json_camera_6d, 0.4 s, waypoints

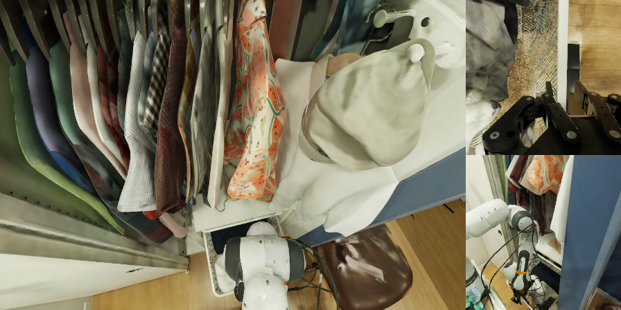R 142 683 1123, 31 43 85, 27 81 -52, 36. Camera 1036, 1 -48 -88
{"arm": {"position": [0.142, 0.683, 1.123], "rotation": [0.912, -0.385, -0.139, 0.265, 0.815, -0.516], "gripper": 0.036}}

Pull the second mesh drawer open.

{"arm": {"position": [0.149, 0.722, 1.096], "rotation": [0.928, -0.360, -0.092, 0.233, 0.758, -0.610], "gripper": 0.036}}
